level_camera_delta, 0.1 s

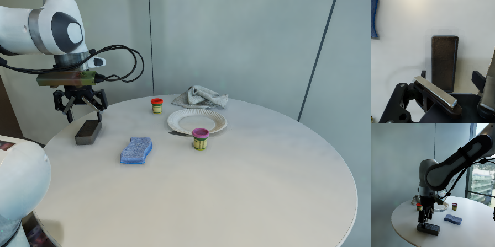R -319 297 603, 0 100 0, -99 0 -12, 87. Camera 346, 1 44 90, 100 -3 0

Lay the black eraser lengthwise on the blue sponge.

R500498497500499500501
